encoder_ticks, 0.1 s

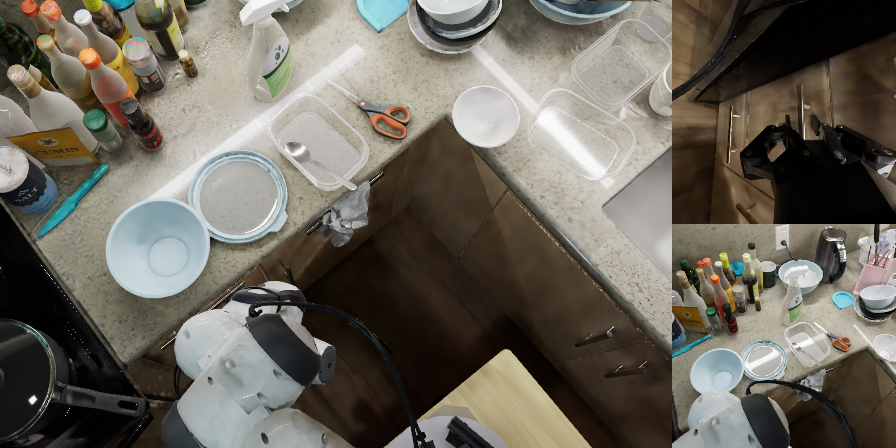R joints 11 63 -9 -119 148 119 -60, 535 93 -211, 67 48 -57, 64 1 76, 42. Camera 221 -22 1258, 22 -17 -96, -62 -78 0
2173,2760,1949,696,3728,3398,1362,42

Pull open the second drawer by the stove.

2173,2755,1949,691,3727,3398,1361,42
